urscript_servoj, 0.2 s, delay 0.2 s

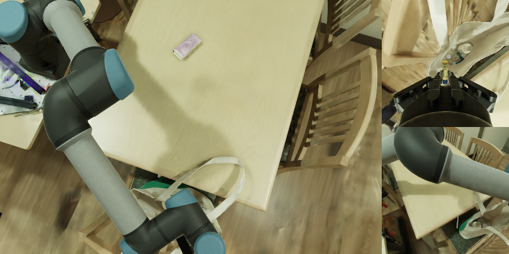R joints -218 -23 40 -107 -90 -264, 764 -427 73, 0 0 -100, -72 69 0, 15. Camera 681 -322 1119, -7 21 -97, 95 31 0
servoj([-3.8059, -0.3973, 0.7012, -1.8727, -1.5660, -4.6097])
rq_move(210)

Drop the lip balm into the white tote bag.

servoj([-3.8063, -0.3630, 0.7149, -1.9183, -1.5667, -4.6099])
rq_move(255)
